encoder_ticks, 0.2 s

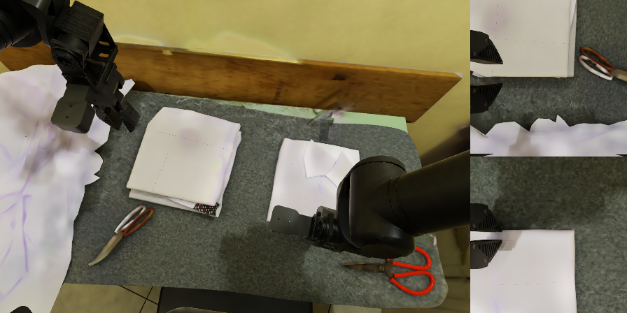R joints 48 -161 -23 -139 -106 25 -19, 285 -171 25, 14 -3 -99, 98 -14 14, 11. L joints 59 135 53 -74 -3 -71 -65, 446 299 178, 0 0 -100, 8 100 0, 26. Camera 157 12 758, 38 4 -92, 11 -99 0
2596,213,1784,468,842,2336,1828,11,2721,3581,2654,1210,2009,1246,1308,26

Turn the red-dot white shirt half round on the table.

2596,232,1769,466,842,2355,1828,26,2721,3581,2654,1210,2009,1246,1308,26
